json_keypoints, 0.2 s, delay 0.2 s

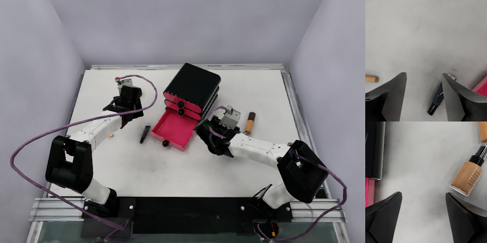R 296 -140 94, 76 -28 -58, -44 -88 -15, 58. L 388 245 121, 69 20 -70, 25 -97 -2, 51. Camera -163 1 959, 51 2 -86, 1 -100 -2
{"right": {"points": [204.5, -106.4, 163.7, 313.2, -105.4, 99.6, 278.7, -174.7, 87.7]}, "left": {"points": [305.0, 221.2, 204.6, 396.9, 210.4, 120.2, 378.7, 279.2, 121.7]}}

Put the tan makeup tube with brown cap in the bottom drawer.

{"right": {"points": [222.6, -160.3, 163.0, 329.3, -154.5, 95.6, 298.1, -226.7, 86.5]}, "left": {"points": [268.2, 227.1, 186.1, 359.4, 193.9, 106.9, 357.1, 265.6, 106.8]}}
